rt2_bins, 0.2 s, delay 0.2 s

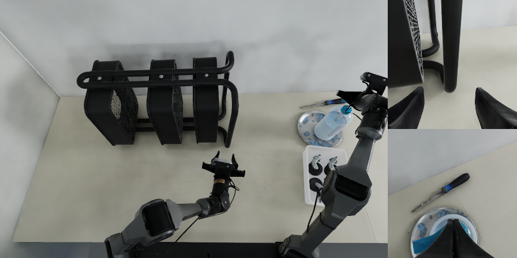R 510 -563 277, 59 -30 -75, -45 -89 0, 0. L 350 -85 115, 91 -19 -36, -21 -98 -2, 55. Camera 12 4 1034, 45 4 -89, 1 -100 -4

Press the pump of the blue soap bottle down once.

0 127 128 125 128 127 128 255 128 128 128 128 128 128 114
